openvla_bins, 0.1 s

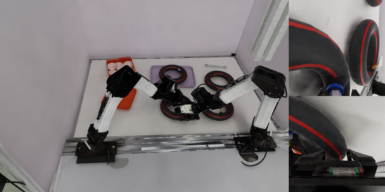R 207 113 1173, -65 41 64, 19 90 -39, 43. L 233 33 1218, 80 29 52, 59 -49 -64, 26. Camera 939, 0 -71 -71

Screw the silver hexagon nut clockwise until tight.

128 128 128 128 128 128 98 128 128 128 165 140 151 14
